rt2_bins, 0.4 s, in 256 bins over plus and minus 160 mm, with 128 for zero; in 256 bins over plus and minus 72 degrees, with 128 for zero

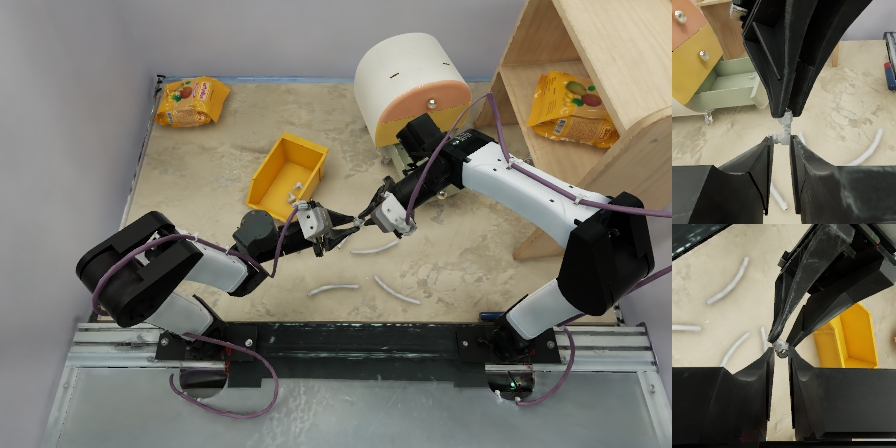R 207 -15 171, -32 76 -57, 59 63 51, 13. L 211 11 144, 33 -94 3, -93 -33 -16, 18. Camera -168 31 879, 46 1 -89, 1 -100 -1

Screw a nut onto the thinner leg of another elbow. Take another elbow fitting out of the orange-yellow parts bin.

0 128 128 128 128 129 128 255 128 128 128 128 128 128 255
